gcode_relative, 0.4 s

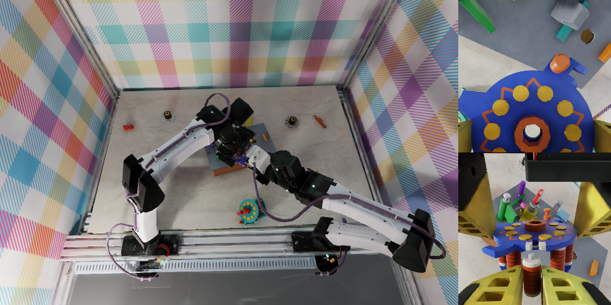R 229 -64 215, 68 54 -49, 72 -60 34, 12. L 270 -27 205, 12 -34 -93, 73 -61 31, 83. Camera -162 21 959, 49 -1 -87, -2 -100 -1

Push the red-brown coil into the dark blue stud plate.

T1 G91 G1 X2.0 Y1.9 Z-2.6 A0.1 B0.1 C0.4 S0.0
T2 G91 G1 X0.7 Y-0.6 Z0.4 A-0.4 B0.2 C0.4 S42.1
